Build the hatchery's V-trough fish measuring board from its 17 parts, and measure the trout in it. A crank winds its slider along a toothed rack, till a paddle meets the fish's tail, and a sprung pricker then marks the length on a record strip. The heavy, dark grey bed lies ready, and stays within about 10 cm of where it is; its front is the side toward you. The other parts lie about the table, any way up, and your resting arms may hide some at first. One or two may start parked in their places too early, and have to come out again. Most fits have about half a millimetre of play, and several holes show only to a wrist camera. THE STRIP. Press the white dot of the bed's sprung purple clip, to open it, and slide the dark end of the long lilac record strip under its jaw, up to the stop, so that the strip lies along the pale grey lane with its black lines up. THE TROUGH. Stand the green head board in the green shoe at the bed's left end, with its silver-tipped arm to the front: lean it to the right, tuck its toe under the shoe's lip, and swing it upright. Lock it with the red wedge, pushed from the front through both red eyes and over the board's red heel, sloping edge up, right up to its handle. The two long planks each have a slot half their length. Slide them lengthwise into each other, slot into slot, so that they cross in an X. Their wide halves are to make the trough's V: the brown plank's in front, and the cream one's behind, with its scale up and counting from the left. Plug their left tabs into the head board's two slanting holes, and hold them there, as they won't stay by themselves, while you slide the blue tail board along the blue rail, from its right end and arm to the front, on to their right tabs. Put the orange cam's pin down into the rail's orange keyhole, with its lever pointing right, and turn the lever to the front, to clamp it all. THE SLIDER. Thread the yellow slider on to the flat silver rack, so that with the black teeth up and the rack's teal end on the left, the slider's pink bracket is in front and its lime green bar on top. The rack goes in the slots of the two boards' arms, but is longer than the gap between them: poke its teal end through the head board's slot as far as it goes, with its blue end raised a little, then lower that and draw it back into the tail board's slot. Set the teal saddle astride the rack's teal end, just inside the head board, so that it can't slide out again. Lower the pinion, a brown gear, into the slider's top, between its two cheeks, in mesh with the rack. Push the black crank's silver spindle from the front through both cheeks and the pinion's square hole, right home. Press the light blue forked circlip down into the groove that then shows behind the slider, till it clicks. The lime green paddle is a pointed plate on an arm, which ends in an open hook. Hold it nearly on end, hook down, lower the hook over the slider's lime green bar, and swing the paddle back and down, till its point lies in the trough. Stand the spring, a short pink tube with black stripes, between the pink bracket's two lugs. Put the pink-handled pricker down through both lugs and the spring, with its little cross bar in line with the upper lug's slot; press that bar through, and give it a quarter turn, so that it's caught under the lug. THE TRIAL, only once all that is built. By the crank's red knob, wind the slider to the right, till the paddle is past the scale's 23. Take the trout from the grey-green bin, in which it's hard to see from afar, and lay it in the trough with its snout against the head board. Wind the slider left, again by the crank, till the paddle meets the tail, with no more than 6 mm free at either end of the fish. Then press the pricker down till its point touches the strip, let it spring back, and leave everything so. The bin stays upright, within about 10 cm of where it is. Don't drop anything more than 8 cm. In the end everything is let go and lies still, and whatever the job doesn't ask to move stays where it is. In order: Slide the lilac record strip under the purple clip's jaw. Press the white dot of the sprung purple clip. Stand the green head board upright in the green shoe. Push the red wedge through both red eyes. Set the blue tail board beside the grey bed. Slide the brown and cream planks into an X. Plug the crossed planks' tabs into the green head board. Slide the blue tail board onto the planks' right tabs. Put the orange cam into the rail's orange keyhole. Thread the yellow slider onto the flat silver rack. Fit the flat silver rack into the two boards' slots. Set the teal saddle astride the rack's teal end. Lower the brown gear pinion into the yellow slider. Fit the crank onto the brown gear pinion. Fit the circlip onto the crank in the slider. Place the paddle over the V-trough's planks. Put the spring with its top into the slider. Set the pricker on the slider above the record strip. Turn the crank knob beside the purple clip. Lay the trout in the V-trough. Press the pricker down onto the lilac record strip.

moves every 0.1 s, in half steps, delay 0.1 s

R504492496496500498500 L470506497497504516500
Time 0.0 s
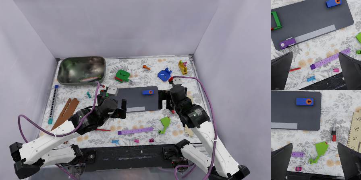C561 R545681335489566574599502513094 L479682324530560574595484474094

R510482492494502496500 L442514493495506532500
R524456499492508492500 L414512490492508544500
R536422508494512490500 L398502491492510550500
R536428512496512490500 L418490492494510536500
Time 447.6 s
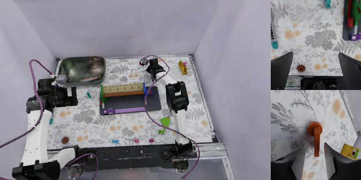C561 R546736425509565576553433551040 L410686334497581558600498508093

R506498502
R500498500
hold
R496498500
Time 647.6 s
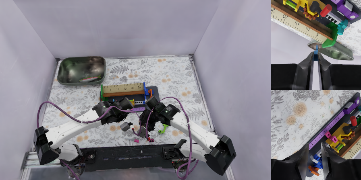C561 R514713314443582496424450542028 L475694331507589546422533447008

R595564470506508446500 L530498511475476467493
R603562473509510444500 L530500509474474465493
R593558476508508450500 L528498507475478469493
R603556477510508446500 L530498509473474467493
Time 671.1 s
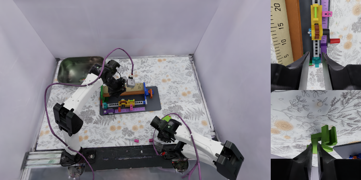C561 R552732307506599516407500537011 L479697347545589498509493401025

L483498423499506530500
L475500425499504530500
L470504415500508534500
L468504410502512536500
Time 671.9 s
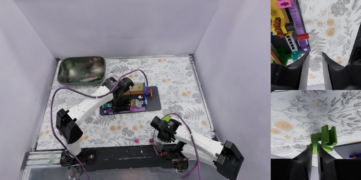C561 R552732307506599516407500538011 L478703325516598491497491400025

R501442516496494496490 L455504436520524541500
R501446514496494496490 L462496460517516529500
R505448520494494494490 L463490476519514525500
R507454522490496490490 L467488484521514521500
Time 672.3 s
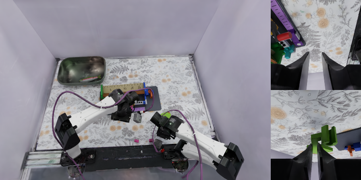C561 R549723311503598519407495537011 L475707316498600496484495401025

R503446532492496490490 L469488483521516523500
R496438544494504494490 L477486481521520521500
R500440544496512496490 L483482487523520519500
R504438546498520496490 L478482493525520519500
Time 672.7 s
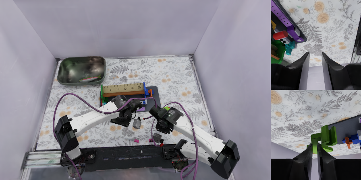C561 R548714317505598518408498540011 L474707313489599504475501403025

R510448545498530496490 L482478495529526521500
R518460543498540496490 L488476497533530522500
R526474539496552496490 L498470500535534522500
R528480537496556496490 L504466504537536522500
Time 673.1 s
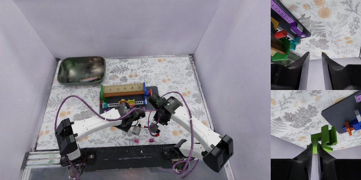C561 R546705325506598518415496552011 L474707310480597516463508408025

R524484535496558498490 L512462511539538520500
R523490533496560500490 L515460513541540520500
R519496529496560504490 L523458513543540520500
R513502525496560508490 L529458513543540520500
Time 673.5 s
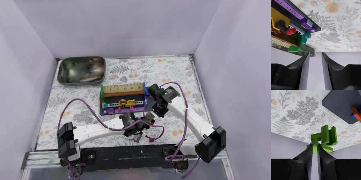C561 R547701332509598515432495573011 L478704309478591535446518418025

R503508518493558512490 L538456512545540518500
R495512516491558518490 L544456510545540518500
R486518509489556522490 L554454506545540516500
R482522505487556523490 L560450503547538514500
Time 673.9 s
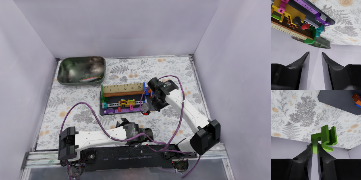C561 R547701336508599512454493588011 L484700308480582554430527434025

R474524501485554527490 L566446497548538510500
R466524498485554529490 L572442493550538506500
R460524498483552531490 L577442485550538502500
R452524498482552533490 L579444480552538502500
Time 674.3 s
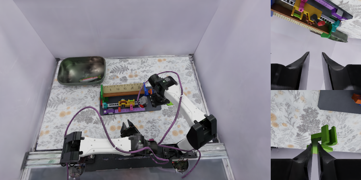C561 R544704336499600504478496597011 L492697304488570570418533453025

R448522498482548535490 L583460472550536496500
R446520498482546535490 L588472466548536490500
R454514500487536529490 L573478473541528488500
R454512500487532529490 L544506502532518495500
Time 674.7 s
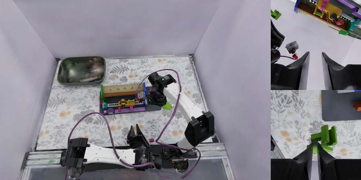C561 R537706335486599498499502600011 L504695298503557582412541475025

R454512500485530529490 L517534531528510507500
R454510500485530529490 L502550544523508513500
R448510496480532533490 L500532540520504509500
R440510493476536537490 L505504528516502503500
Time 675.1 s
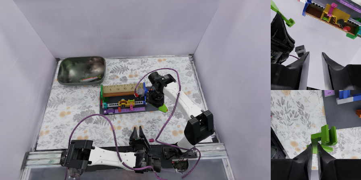C561 R532707334475597494512509599011 L506702299507551586409539484025

R432506489472536541490 L509484514514502499500
R431506485468536541490 L506482510514502501500
R429504479464534542490 L502482510514500501500
R429502475460534542490 L500482510514500503500
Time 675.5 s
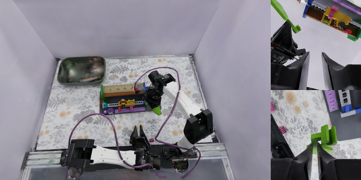C561 R524706333459591490525521594011 L507704301508550586410540486025

R429498471456532544490 L498484510512500503500
R431494471454530544490 L498490508508500502500
R431486469454526544490 L498496506
R435482467454524542490 L496500504
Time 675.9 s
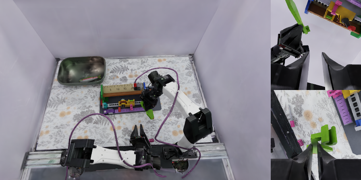C561 R515704330443580483533541585011 L507702302509546589409540488025

R449486474462516534490 L496502502
R455484476466514533490
R461482478469510531490
R465484476471508529490
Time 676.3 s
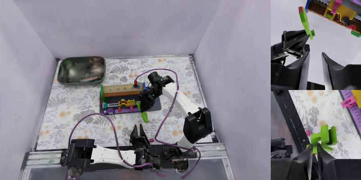C561 R509701327432569477534558574011 L507702302508545589409540488025

R469484479473506527490
R477490483479504521490
R479492483481504521490
R481492483481502519490
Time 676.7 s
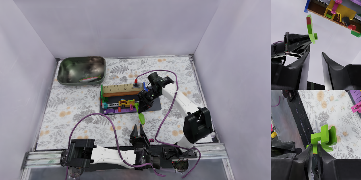C561 R506699325426562474532567567011 L507702302508545589409540488025

R483492481479502519490
R483486481479502521490
R485490483481502519490
R487494485485500517490
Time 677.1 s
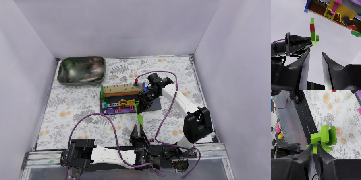C561 R504698324423557471530573562011 L507702302508545589409540488025

R490496490489500514490
R492496492493500514490
R494500492493500512490
R494500492493498512490
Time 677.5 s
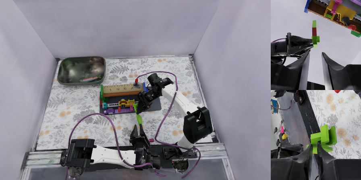C561 R503697323421554470529575559011 L507702302508545589409540488025

R496496494496498510490
R496494498498498508490
R498498498
hold
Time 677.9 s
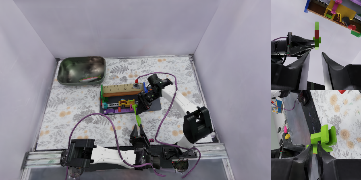C561 R503697322419550468526578557011 L507702302508545589409540488025

hold
hold
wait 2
L500502506500500500494
L501504512498500500494
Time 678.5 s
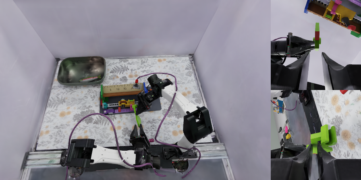C561 R503697322419549468525579557012 L507702302508545589409539488025

L501506520
L501504526498500502500
L503504526
L505500524
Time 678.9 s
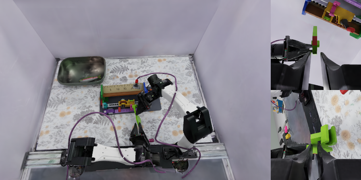C561 R503697322419549468524578557012 L506704305506546588409538486020

L507500522
L507498518
L507494516
L507494514
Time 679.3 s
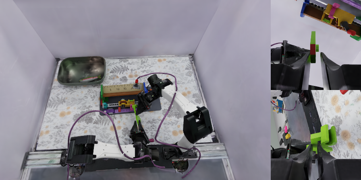C561 R503697322419549468524578557012 L506706309505547588408537486020

L505494514500502496500
L501496514502500498500
L502494510
L504492504
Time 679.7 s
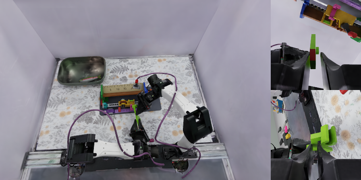C561 R503697322419549468524578557012 L506707311505547588408537486020

L504490500
L504490500
L504490500
L504490500
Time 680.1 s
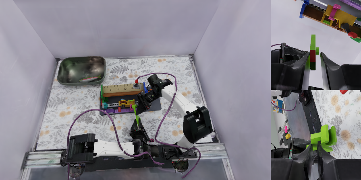C561 R503697322419549468524578557012 L506707312505547588408537486020

L502490500
L502492500
L502492500
L500492500
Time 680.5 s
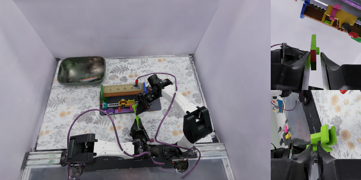C561 R503697322419549468525578557012 L506707312505547588408537486020

L500494500
L500496500
hold
L500498500500500500480
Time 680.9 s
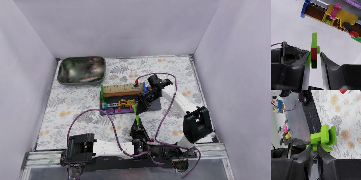C561 R503697322419549468525578557012 L506706312506546588408538486020

L500498500500500500480
L500498500500500500489
L496500500500500500493
L496500500500500500493
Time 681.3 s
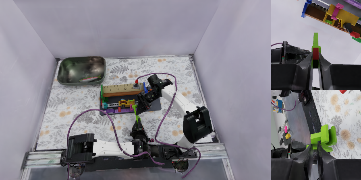C561 R503697322419549468525578557012 L507706312507546588409539487008

L496500500500500500493
hold
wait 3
R500498500502500500523
R500498500502500500523
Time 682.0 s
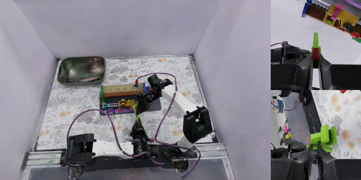C561 R503697322419549468525578557012 L507706312507546588409539487008

R500498500502500500521
hold
hold
L504502500
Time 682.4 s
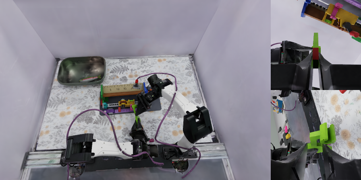C561 R503697322419549468525578557033 L506706312507546588409538487008

L504502500
R518492499500498500500 L504502500
R532484497498498498500 L504502500
R540480498
R534476506
R526478507
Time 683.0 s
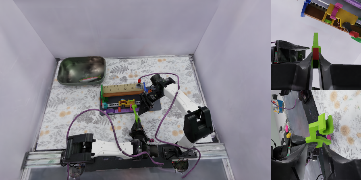C561 R507696322419550468526579556033 L506706312507546588409539487008

R520482509502498502500
R516488511
R514490511
R511488513
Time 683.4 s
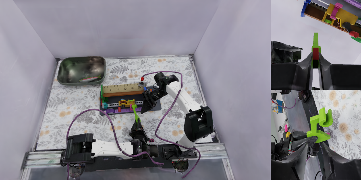C561 R510694324419550469526578557033 L506706312507546588409539487008

R509488512
R510490510500500500500
R506492506
R504494504
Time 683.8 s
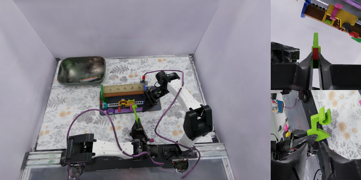C561 R512692325419550469526578557033 L506706312507546588409538487008

R500494504
R500494504
R500496504
R500496504
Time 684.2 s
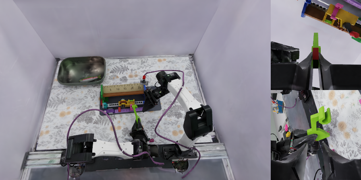C561 R512692325419550469526578557033 L507706312507546588409539487008

R500498504
hold
hold
hold
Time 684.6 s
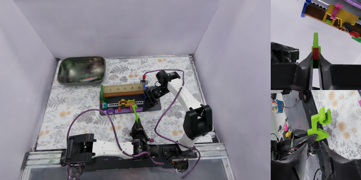C561 R512692326419550469526578557033 L507706312507546588409539487008

hold
hold
hold
R504508502502498502515 L488496501499490488493
R506516502502498502515 L476494505499482476493
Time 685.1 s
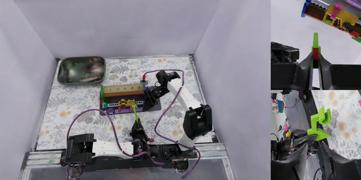C561 R512692326419550469526578557035 L507706312507546588409539486008

R510526500502498502511 L464486508498476466493
R514532495 L455482514498470460493
R516538491500496498500 L449474518496468456493
R517542487 L447464520496466452493
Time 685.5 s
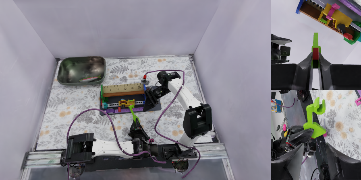C561 R514694326419550469525577559048 L503706313503546589416550477008

R515542485502494496500 L447454520496466448493
R515542483502494494500 L449450520496466446493
R513540481504492492500 L451452520494466446493
R511538480506490490500 L451456520494468448493
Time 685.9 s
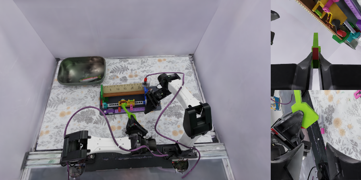C561 R516698325420551468525577559048 L497702316499546589433566465008

R511538480508488490500 L451458520492468448493
R509536478511488488500 L451460520490468448493
R509536476513486487500 L453460518488468447493
R507534472515484485500 L455462518488468447493
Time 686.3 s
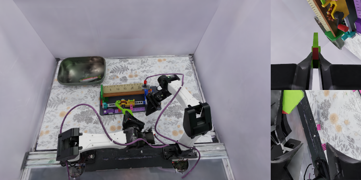C561 R518702323424556466527574562048 L491696320495546588455578456008

R507530470517484485500 L455464516486468447493
R507528470519484483500 L457466516486468447493
R509526470519484483500 L459466514486468447493
R507526472521482481500 L461466514488468447493
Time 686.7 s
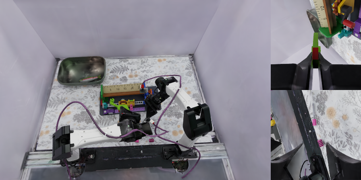C561 R518706320431563464527568568048 L485690324491550586481584449008

R509528472519482479500 L461468512488468447493
R509528470521482477500 L463468512488468447493
R509528470521482475500 L467470511488468447493
R511528470521484475500 L471470511490470448493
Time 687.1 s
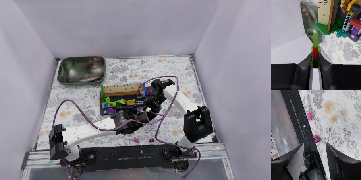C561 R519709316441572463526560576048 L480684328487553584508585447008

R511528472521484473500 L476474509490470446493
R513528473521486471500 L478478509490470446493
R513528473521486471500 L484478509492468446493
R513528473521486469500 L489480512493468444493
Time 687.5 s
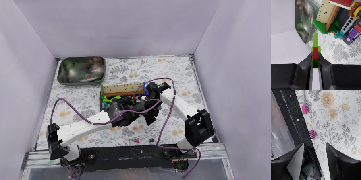C561 R520712312454582465524549584048 L476680332485557581533580450008

R513528473521486469500 L497484512495468444493
R515530475523486469500 L503492514492468446493
R515530475523486469500 L511500515492468446493
R517530475525488469500 L519508517492468448493
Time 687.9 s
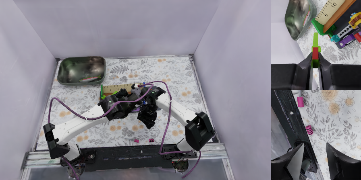C561 R520716307470590468520538590048 L474675336485559579559569459008

R517528477525488469500 L527520521492468450493
R517528477527488469500 L531524521492468450493
R517528477527486469500 L539528526494468448493
R517528477527486471500 L543528526496466446493
